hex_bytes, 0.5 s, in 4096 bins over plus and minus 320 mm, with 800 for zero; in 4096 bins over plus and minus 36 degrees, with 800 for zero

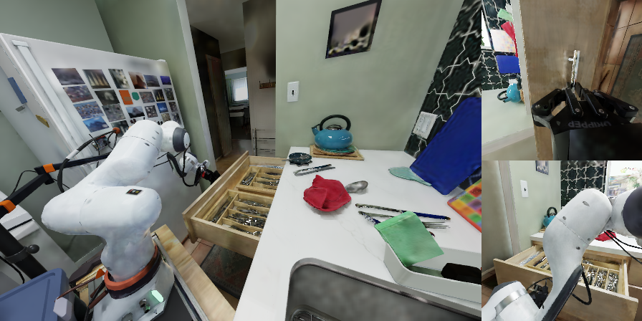R -179 542 845, 83 41 -38, -39 91 14, 20. Camera 396, -4 41 91, 100 10 0

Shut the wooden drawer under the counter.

8017FE8017FA800808FFF
